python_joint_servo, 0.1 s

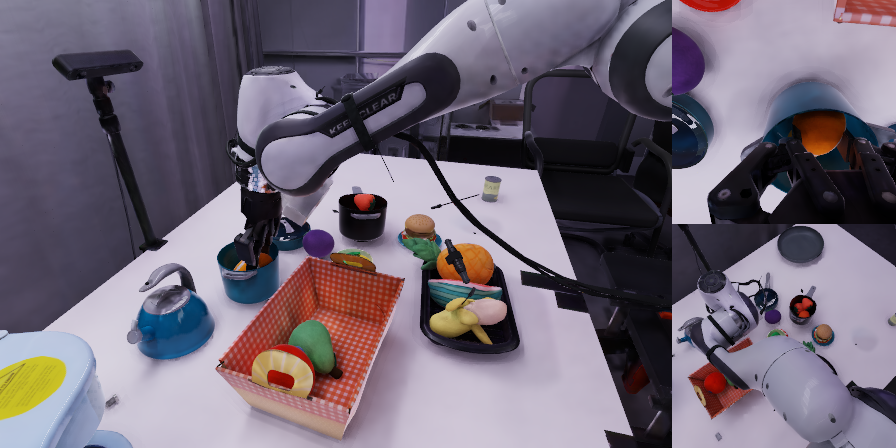R joints -1 69 -1 -51 2 131 -2, 828 -22 69, 17 0 -99, 0 100 0, 39. Camera 505 507 494, 26 -83 -50, -95 -30 -1
arm.servo_j([-0.017, 1.201, -0.021, -0.899, 0.030, 2.286, -0.033])
arm.gripper.move(0.039)

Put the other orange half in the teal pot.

arm.servo_j([-0.018, 1.186, -0.021, -0.924, 0.030, 2.297, -0.034])
arm.gripper.move(0.060)
